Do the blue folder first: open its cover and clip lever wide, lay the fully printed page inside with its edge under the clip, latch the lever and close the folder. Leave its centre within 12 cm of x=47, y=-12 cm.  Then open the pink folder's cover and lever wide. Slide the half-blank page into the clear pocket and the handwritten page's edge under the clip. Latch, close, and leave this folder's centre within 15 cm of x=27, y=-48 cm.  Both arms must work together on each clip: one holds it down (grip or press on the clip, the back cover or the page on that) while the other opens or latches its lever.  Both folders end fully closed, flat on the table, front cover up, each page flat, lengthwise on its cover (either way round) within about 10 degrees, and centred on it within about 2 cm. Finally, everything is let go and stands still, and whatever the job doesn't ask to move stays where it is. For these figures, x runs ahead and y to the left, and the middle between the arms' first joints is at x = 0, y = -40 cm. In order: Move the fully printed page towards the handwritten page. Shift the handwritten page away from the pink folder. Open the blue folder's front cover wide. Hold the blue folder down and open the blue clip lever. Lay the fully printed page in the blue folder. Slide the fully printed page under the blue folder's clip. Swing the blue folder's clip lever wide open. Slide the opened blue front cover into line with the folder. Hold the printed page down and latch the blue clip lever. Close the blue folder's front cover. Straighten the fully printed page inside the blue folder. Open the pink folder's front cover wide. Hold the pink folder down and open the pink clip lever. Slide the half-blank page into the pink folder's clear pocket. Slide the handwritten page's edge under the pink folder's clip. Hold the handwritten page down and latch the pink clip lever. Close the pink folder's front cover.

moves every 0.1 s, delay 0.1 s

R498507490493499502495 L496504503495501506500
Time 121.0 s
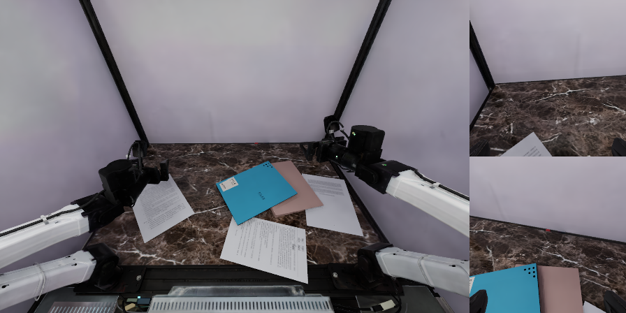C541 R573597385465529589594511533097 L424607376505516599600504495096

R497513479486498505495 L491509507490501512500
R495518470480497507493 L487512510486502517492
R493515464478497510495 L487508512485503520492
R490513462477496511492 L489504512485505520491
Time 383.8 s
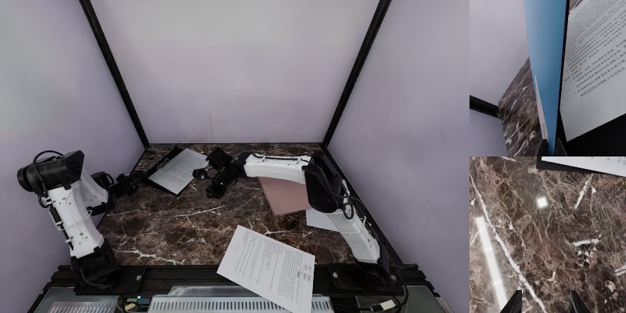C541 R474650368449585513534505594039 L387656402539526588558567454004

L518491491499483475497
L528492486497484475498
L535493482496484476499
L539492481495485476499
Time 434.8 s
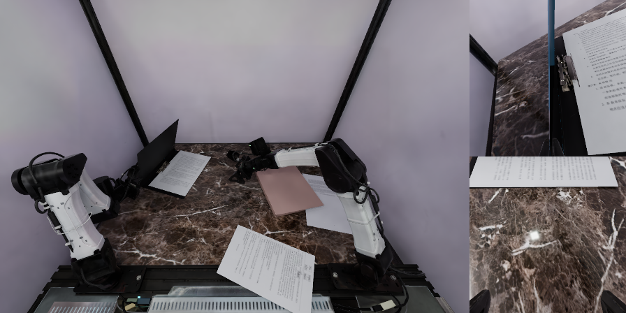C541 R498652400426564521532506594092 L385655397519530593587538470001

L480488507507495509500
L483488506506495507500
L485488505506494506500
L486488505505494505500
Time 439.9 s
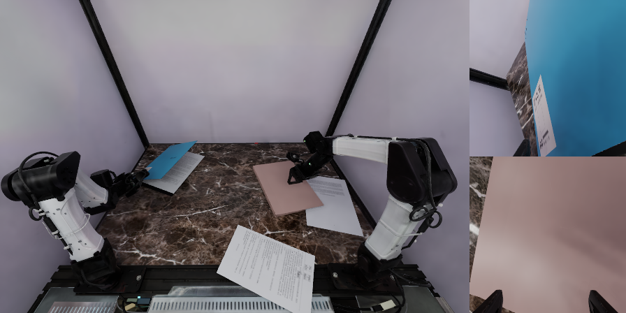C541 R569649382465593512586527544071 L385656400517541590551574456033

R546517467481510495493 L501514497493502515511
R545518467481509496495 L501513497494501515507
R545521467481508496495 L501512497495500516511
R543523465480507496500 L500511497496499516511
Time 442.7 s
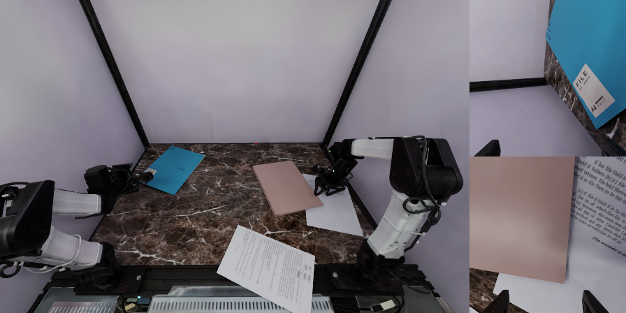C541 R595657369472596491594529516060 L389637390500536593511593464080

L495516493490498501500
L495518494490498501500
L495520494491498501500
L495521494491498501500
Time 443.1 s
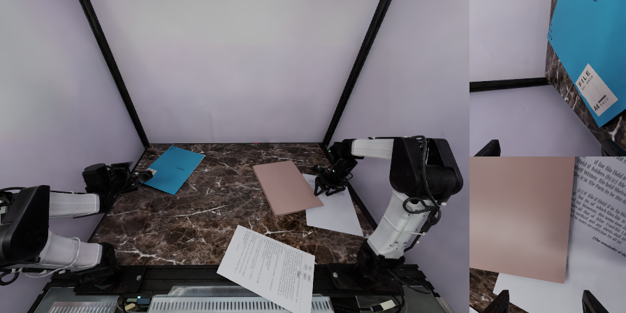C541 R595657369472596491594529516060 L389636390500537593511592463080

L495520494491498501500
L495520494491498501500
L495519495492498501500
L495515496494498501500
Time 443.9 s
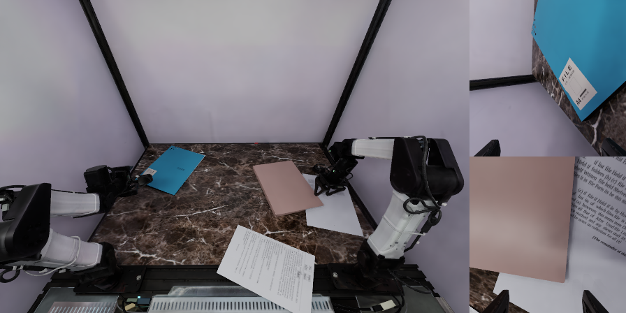C541 R595656369472596491594529516060 L388641388499544590510589456080

L501498501
L500498501
L500498501
L501498501
L501498501
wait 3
R501511502500499500500 L510502508497498494500
R502523503500498500500 L519505515493495488500
R499527502 L528508520489493482500
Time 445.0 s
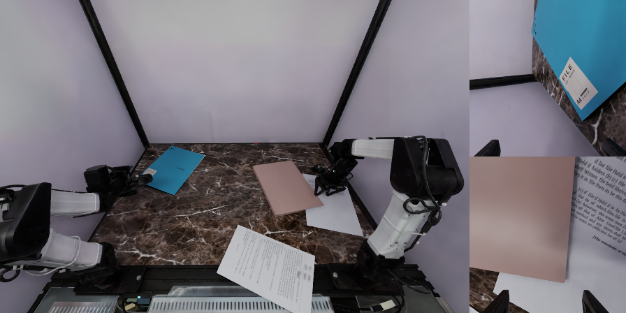C541 R595657369472596491594529516060 L388641389499545589512589456080

R496529502 L532514519485491478500
R492524502 L530519516482488477495
R489518502 L529522515480486477495
R485512501 L530523514480485478495
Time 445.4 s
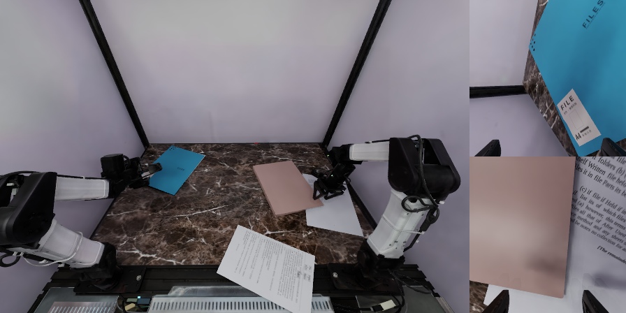C541 R595662368472596491594529517060 L398641398503552585528581449078

R483510499499501500500 L531523513479485479500
R483509496498503500500 L531522512479484480500
R483507495498505501500 L532521513478483481500
R483505495499505501500 L533521513478481482495
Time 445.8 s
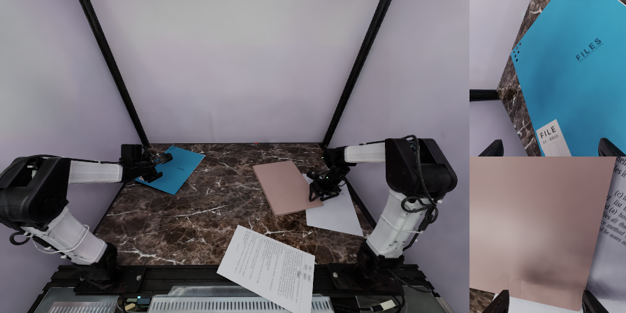C541 R591664367473596491594528517060 L408644407506564577548566442075

R481504494500506501500 L534521512477481484495
R478504493499506501500 L534521511477480486494
R476504492499507501500 L534521510477479487500
R482504495499506502500 L523519501481483491500
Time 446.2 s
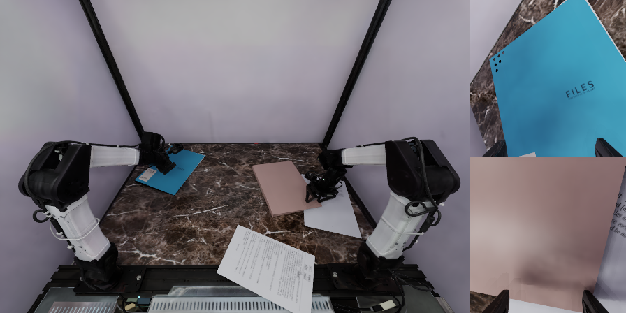C541 R586664365473596493595527513060 L419646417506574567565548441069

R481504494499506502500 L522519499481483493500
R479504494499507502500 L523519499480482494500
R480504494498506502500 L520515501483485496500
R478504493498506502500 L526519503484484497495
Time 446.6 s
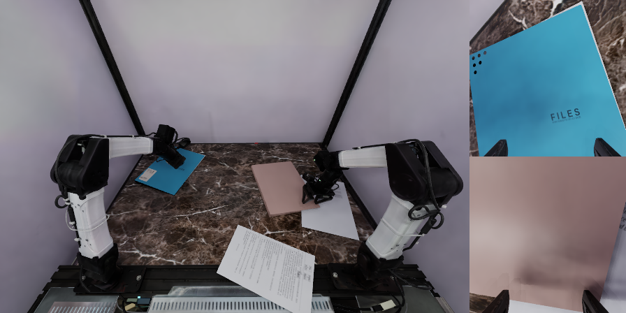C541 R582664364474596495596527508060 L427649423504582557577534446068

R479504494498507502500 L525525499482483499495
R480504494499506502500 L522523501484484499500
R479505494499506502500 L525527502484483500500
R479505494499506502500 L523530499483482501500
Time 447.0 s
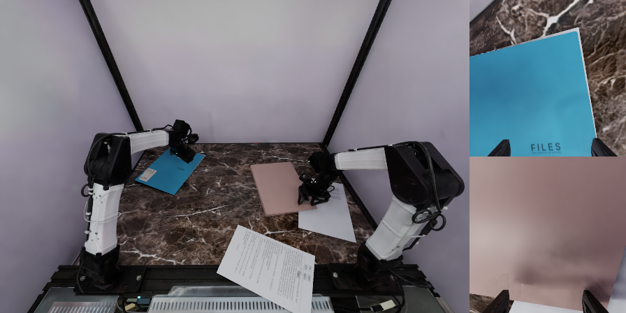C541 R577664362474596496596526504060 L436653430501587549585526454064

R480505495498506502500 L522527502484482502500
R476505494498507502500 L514523493486487503500
R474505494498508503500 L502519481487492504500
R471505493499508503500 L494511476489495504500
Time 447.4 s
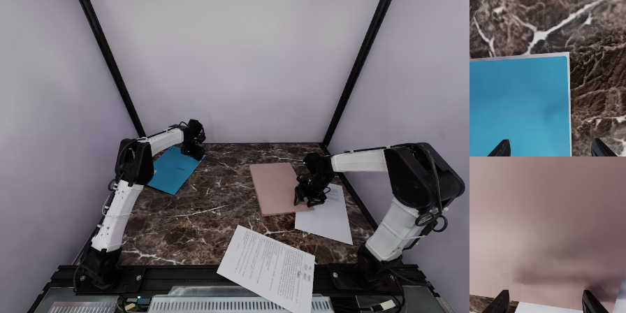C541 R572664361474597497597526499060 L444659435497591542591520463064

R470505493499509502500 L494503483494496504500
R470505494498509502500 L496501488496497503500
R470505495498510502500 L497501490497498503500
R473506497498510502500 L498500491497499502500
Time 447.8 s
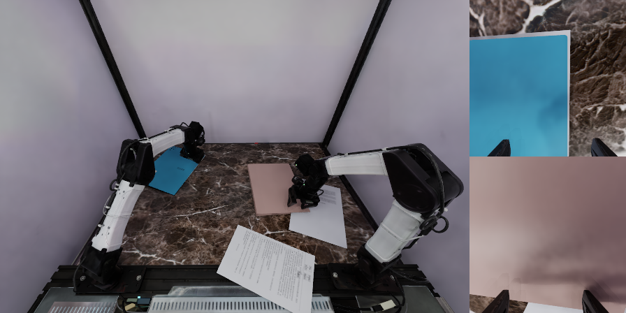C541 R565664359474596499596526493060 L443661432494593537591520465064

R474506498499509502500 L500500493
R479505499499508501500 L501499495
R483504500499508501500 L502498498
R492496500499506501500 L501498499
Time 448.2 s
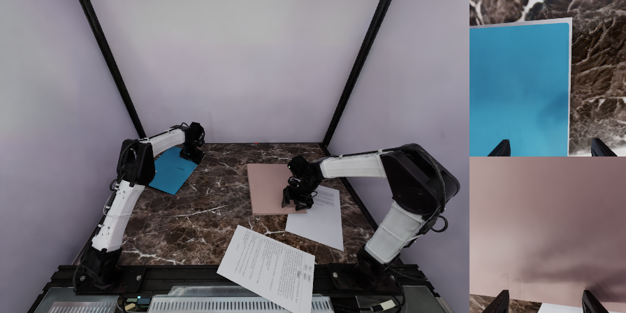C541 R558664357473596501595527486060 L442661430492594534591521465064

R499489501499504501500 L500498500
R500488501 L499498501
R500482502 L500498501
R498480504 L500498500
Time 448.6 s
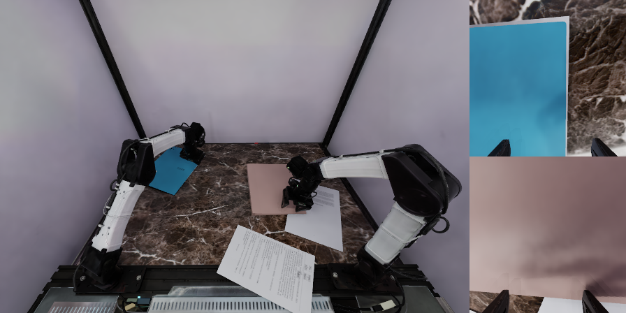C541 R558663355473596500595526483060 L443661430492594534591521465064

R497479506 L500498501
R497481507 L500498501
R497483506
R498484506
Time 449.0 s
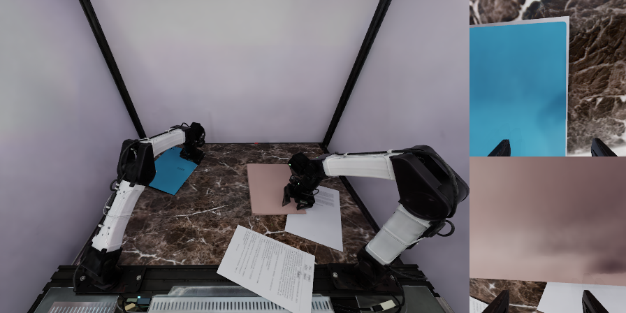C541 R558659355473596500595526483060 L443661430492594534591521465064

R498484506
R497483507
R497486507
R497489508
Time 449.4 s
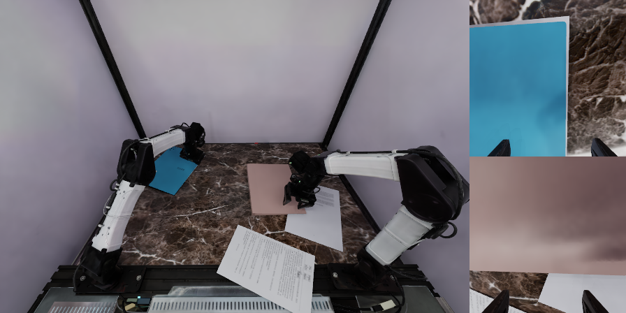C541 R559656355474596499595526483060 L443661430492594534591521465064

R497491508
R497492508
R497492509
R496492509
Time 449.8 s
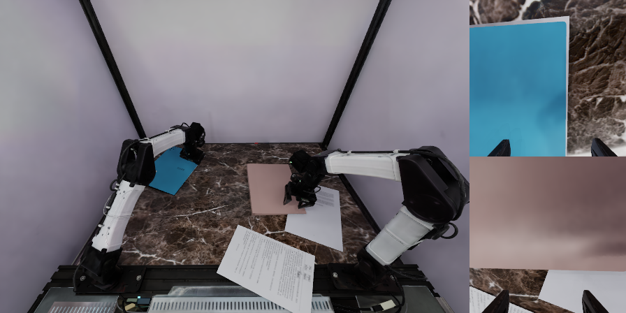C541 R559655355474597499595526483060 L443661430492594534591521465064

R496494508
R497497504
hold
hold
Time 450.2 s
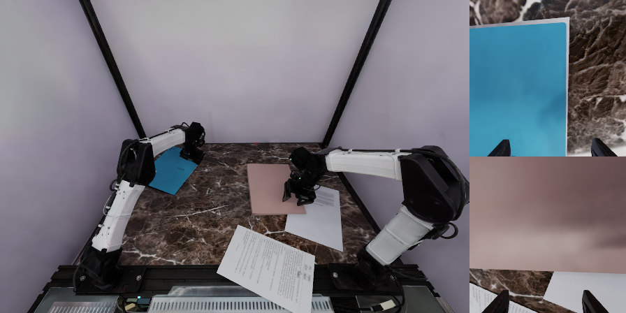C541 R558653357472596501595527483060 L443661430492594534591521465064

hold
hold
R515501500501499497500 L510494491501504503500
R530501500501498494500 L520488481503507506500
R542501500501497492500 L528484474504510509500
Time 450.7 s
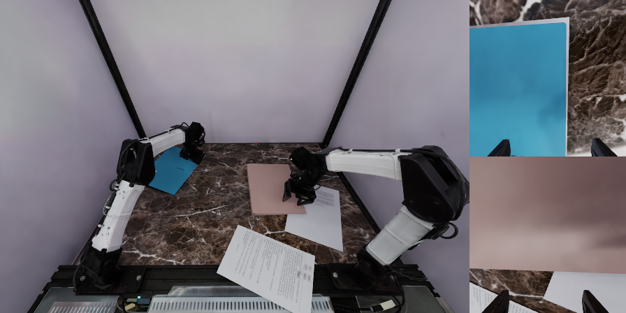C541 R559653357472596501594528482060 L443661429491594534591521464064

R549502496502495490500 L536481471505512511500
R552505492501493488500 L537481473506513512500
R552508489500492487500 L531487474505512513500
R553511488498491487500 L526494472505511514506
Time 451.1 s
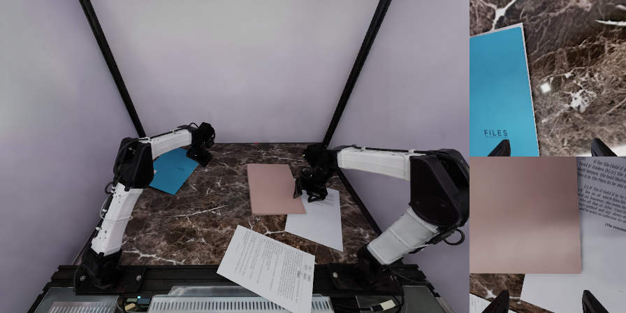C541 R571652359476597504596524482060 L455653420489591540584530454064

R553514488497491487500 L525496472505511514506
R551515488496491488500 L524497472506511514505
R551516488495490488500 L527496473507511514500
R550517488495490488500 L528496473508511514500
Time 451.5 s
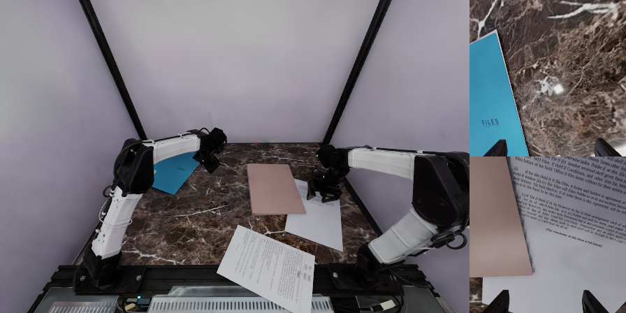C541 R586653360484599503598516485060 L465651410485588545573540445069

R549519488494490488500 L528497473508511514500
R538526486494491490500 L528499472508511514507
R527531487493492492500 L527499472509511513507
R518535488494493494500 L526498473509510513500
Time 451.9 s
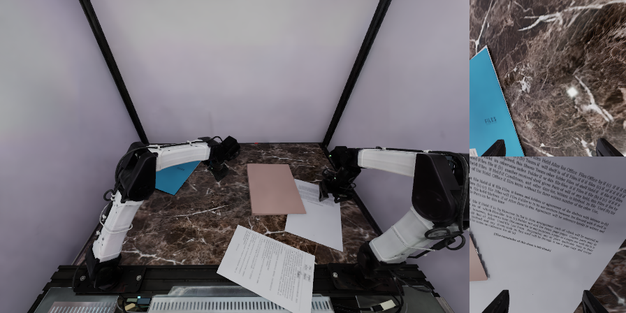C541 R599656359491600502599509489060 L476649401483583553561551439073

R512531492495494495500 L526496473510510513500
R509527494497495496500 L528495474510510513500
R506523495498496496500 L527497474510510513500
R505521494498497497500 L527499473510510514507
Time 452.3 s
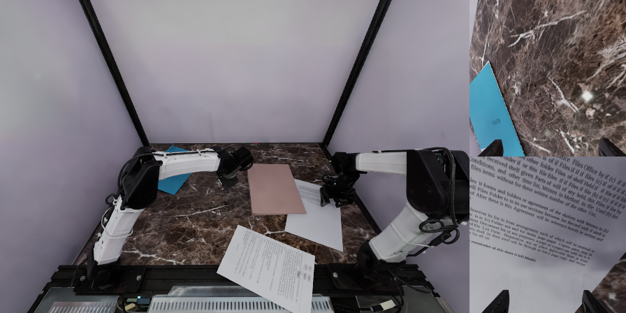C541 R601662358493600499600507493060 L487647391483577561548561437075

R504520493497498497500 L527501473511510514507
R504519492497498497500 L527502473511510515500
R504518489496498497500 L529505473511510515500
R504518485494498497500 L530507474511510515500
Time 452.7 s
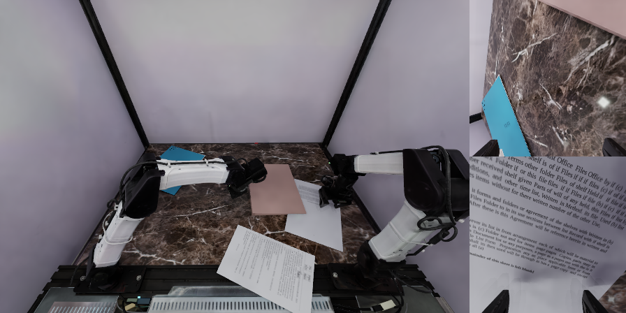C541 R602665359493600500600507494060 L497644381486570570536570438082

R504517483493499497500 L529510474511510516500
R504515485493499497500 L528510474512510516507
R504513486494499497500 L529509473513509516507
R504512487495499497500 L529508474513509515505
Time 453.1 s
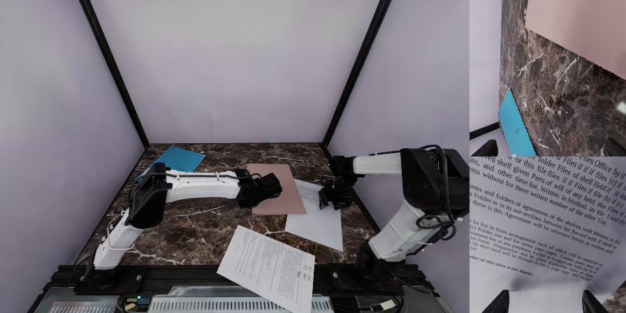C541 R602666358493600498600507494060 L508643372490562578523577441086

R504511488495499497500 L530510473513509515500
R504511488495499497500 L528512472514509515500
R504511488495499497500 L528514473514509515500
R503510489496499497500 L528517473515509515507
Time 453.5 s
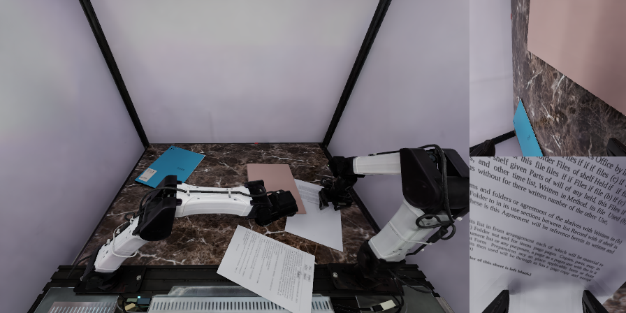C541 R602666358494600498600506494060 L518642364494555584513583446088

R502506493497499498500 L529518473515509514507
R502506493497499498500 L527518475515508513500
R502505493497499498500 L521516483512506510500
R502505493497499498500 L517519491511504508500
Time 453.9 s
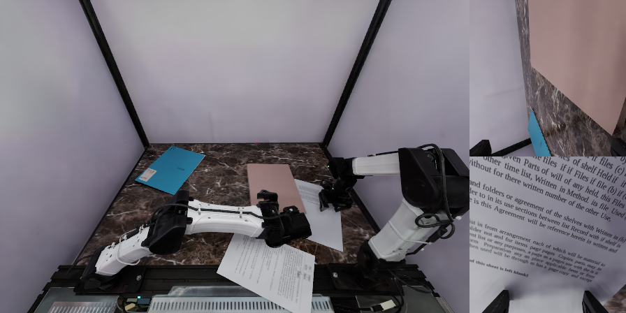C541 R602668357494600496600505494060 L529645353500545589498589455095

R502505493497499498500 L514521498510503507500
R502505493497499498500 L513523502510502506500
R502505493497499498500 L510522501508502505500
R502505493497499498500 L506521503507501505500
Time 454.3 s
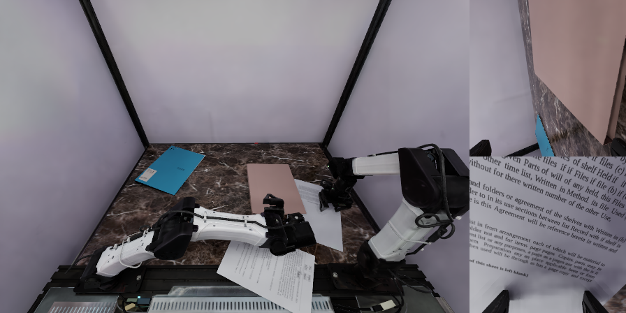C541 R602668357494600496600505494060 L533647352503540592493592460095

R502505493497499498500 L503521504506500504500
R502505493497499498500 L499524506505499505500
R502505493497499498500 L497527507504499506500
R502505493497499498500 L495529508504499507500
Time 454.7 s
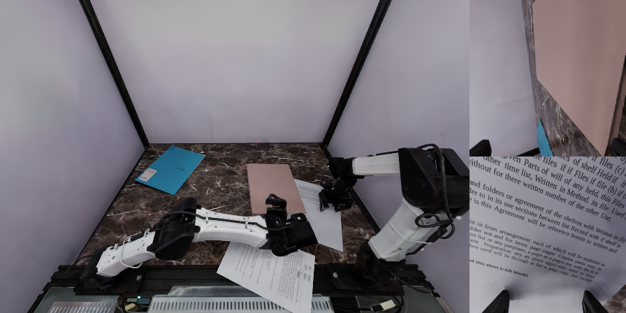C541 R602668357494600496600505494060 L536647352505538592495593463095

R502505493497499498500 L494531509504499507500
R502505493497499498500 L494529509503498507500
R503505493497499498500 L494524508503498506500
R502505493497499498500 L494521508503497505500
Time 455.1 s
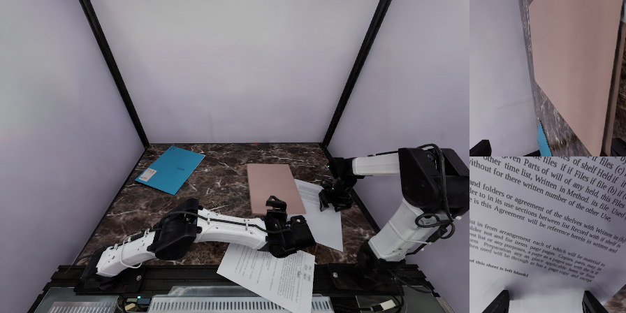C541 R602668357494600496600505494060 L536650352506537593492593463095

R502505493497499498500 L495521508503497505500
R502505493497499498500 L494521507503497505500
R502505493497499498500 L494521507503497505500
R502505493497499498500 L495518506503498505500
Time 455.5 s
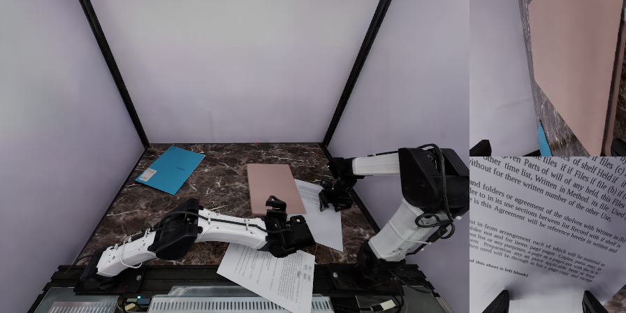C541 R602668357494600496600505494060 L536651353505537593492593464095

R502505493497499498500 L497510505502498503500
R503505493497499498500 L500500502
R502505493497499498500 L501494500
R502505493497499498500 L501494499
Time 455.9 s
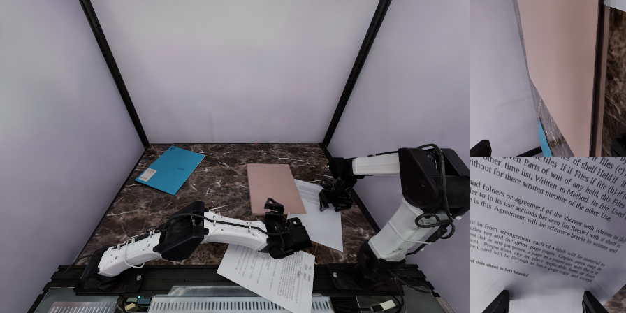C541 R602668357494600496600505494060 L535656355502535594489593465095

R502505493497499498500 L499498499
R502505493497499498500 L499498499
R502505493497499498500 L500499498
R502505493497499498500 L500499499
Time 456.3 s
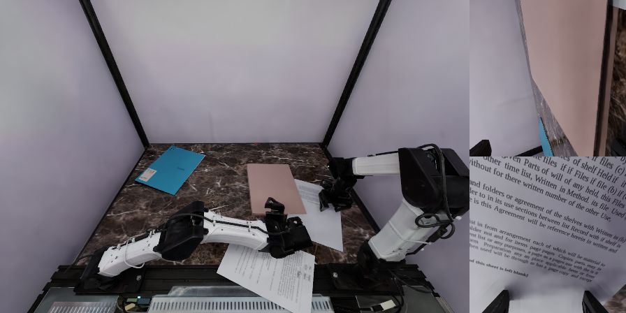C541 R602668357494600496600505494060 L535656355502535594489593466095

R502505493497499498500 L500498499
R502505493497499498500 L501498499
R502505493497499498500 L501498499
R502505493497499498500 L501498499
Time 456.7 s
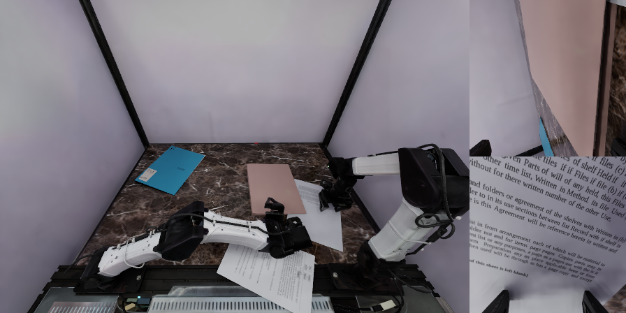C541 R602668357494600496600505494060 L534656355501535594488593465095

R502505493497499498500 L501498499
R502505493497499498500 L501498500
R502505493497499498500 L501498500
R503505493497499498500 L501498500
R502505493497499498500 L501498500
R502505493497499498500
R502505493497499498500
R502505493497499498500 L501501500
R502505493497499498500 L501504500
R502505493497499498500 L501507500
R502505493497499498500 L501509500
R502505493497499498500 L501512500
R502505493497499498500 L501514500
R503505493497499498500 L500517500
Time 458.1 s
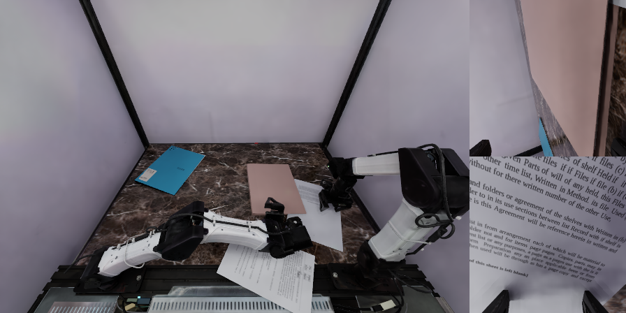C541 R602668357494600496600505494060 L535656355502535594489593466095

R503505493497499498500 L500520499
R502505493497499498500 L499520499
R502505493497499498500 L498520499
R502505493497499498500 L497520500
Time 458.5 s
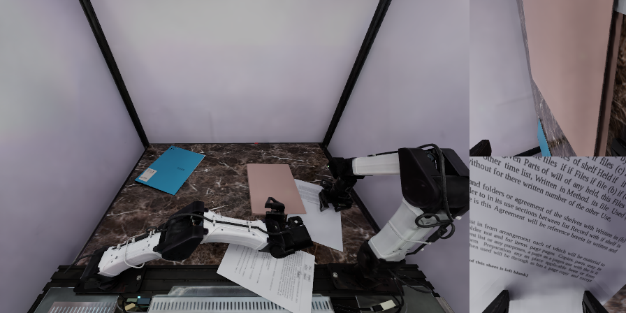C541 R602668357494600496600505494060 L535655355502535594491594466095

R502505493497499498500 L497521500
R502505493497499498500 L497521499
R502505493497499498500 L497521499500501503500
R502505493497499498500 L496520499500501503500
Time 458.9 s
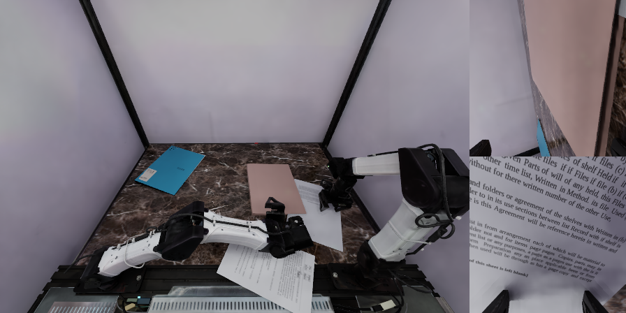C541 R602668357495600496600505494060 L536655355503534594492594466095

R502505493497499498500 L496518500499501504500
R502505493497499498500 L498511500499501503500
R502505493497499498500 L500500500500500500500
R502505493497499498500
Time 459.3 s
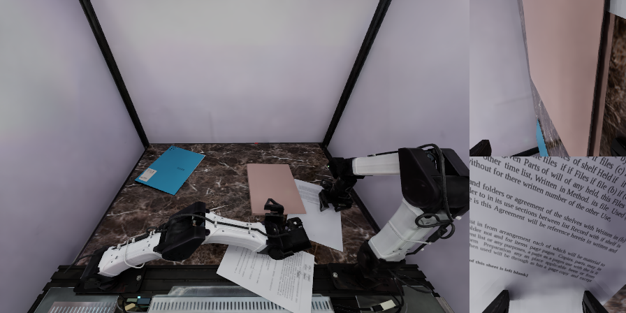C541 R602668357495600496600505494060 L535657355503533594492594467095

R502505493497499498500
R502505493497499498500
R502505493497499498500
R502505493497499498500
R502505493497499498500 L498499503499501501500
R502505493497499498500 L496497506498503502500
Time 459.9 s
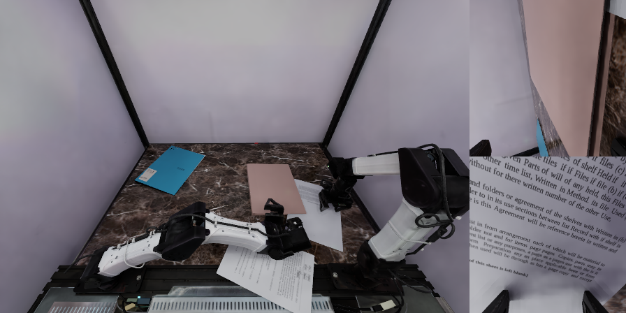C541 R602668357495600496600505494060 L535657355503533594493594467095

R502505493497499498500 L496496510497504503500
R502505493497499498500 L496496512496505505500
R502505493497499498500 L498496516496504505500
R502505493497499498500 L498496518496503504500
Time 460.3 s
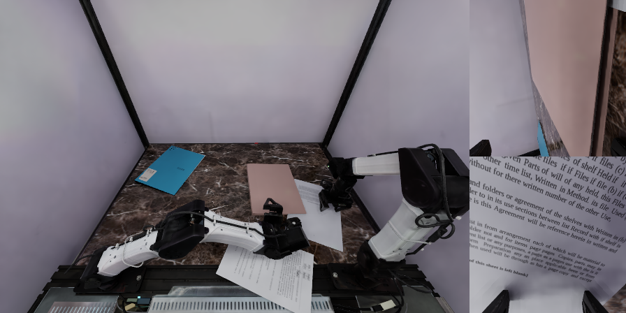C541 R602668357495600496600505494060 L534657356504532595492595468095

R503505493497499498500 L499496520496502503500
R502505493497499498500 L498496520496502502500
R502505493497499498500 L498497519497502502500
R502505493497499498500 L498497519497501502500
